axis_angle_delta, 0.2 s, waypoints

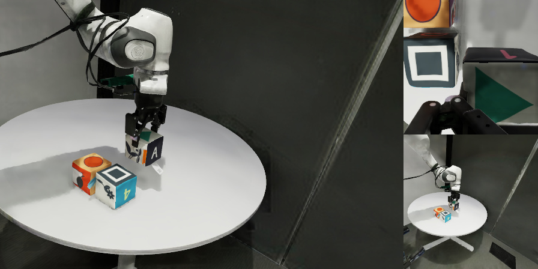R 649 -23 154, 2 -2 -100, 100 1 2, 69. Camera 97 -468 534, 82 40 -42, 51 -83 20

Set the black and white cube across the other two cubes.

position: -7.3 3.8 1.6; rotation: 0.62 0.78 0.00 1.7; gripper: 2.9
